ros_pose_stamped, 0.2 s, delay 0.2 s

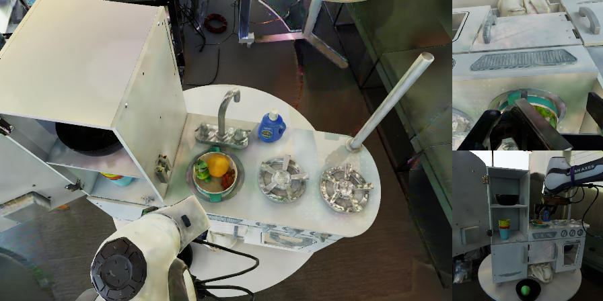R 645 88 534, 42 -8 -90, 26 97 3, 69. Camera 479 -10 1210, 45 0 -89, 0 -100 0
pose: {position: {x: 0.6451, y: 0.0878, z: 0.5342}, orientation: {x: 0.131, y: 0.967, z: -0.013, w: 0.219}}
gripper: {position: 0.0685}

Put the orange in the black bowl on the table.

pose: {position: {x: 0.7151, y: 0.0553, z: 0.5385}, orientation: {x: 0.136, y: 0.966, z: -0.032, w: 0.217}}
gripper: {position: 0.0680}
